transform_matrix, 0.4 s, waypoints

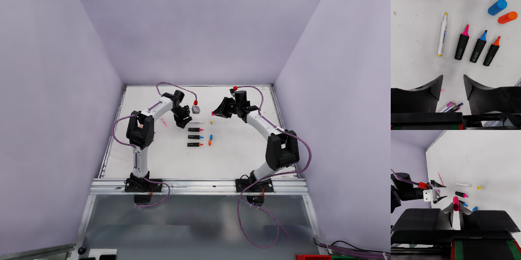R 381 -100 176, 53 60 -60, 2 -71 -70, 15. L 374 99 72, 2 -40 -91, -97 -23 8, 55. Camera -170 9 975, 48 1 -88, 0 -100 -1
right matrix: 0.845 0.021 0.534 0.381 -0.362 -0.713 0.600 -0.100 0.394 -0.700 -0.595 0.176; gripper: 0.015
left matrix: 0.240 -0.971 0.022 0.374 -0.886 -0.228 -0.403 0.099 0.396 0.077 -0.915 0.072; gripper: 0.055

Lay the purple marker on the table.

right matrix: 0.874 -0.018 0.486 0.375 -0.267 -0.854 0.448 -0.096 0.407 -0.521 -0.751 0.138; gripper: 0.000
left matrix: 0.394 -0.916 0.081 0.377 -0.857 -0.398 -0.329 0.161 0.333 0.060 -0.941 0.088
